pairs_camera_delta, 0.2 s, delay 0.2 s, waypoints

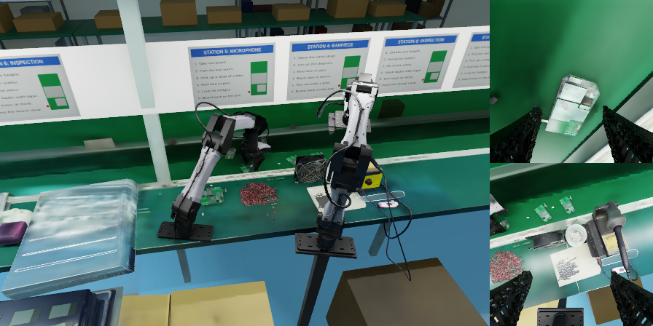R 362 -112 1084, 5 38 92, 99 8 -9, 94. L 33 8 1422, 2 79 62, 62 47 -62, 71. Camera 902, 0 -78 -63

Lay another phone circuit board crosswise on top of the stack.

R: position x=+0 y=+0 z=+0 | L: position x=+0 y=+2 z=+3 rotation rx=+0.7 ry=-0.9 rz=+0.6 grip=+1
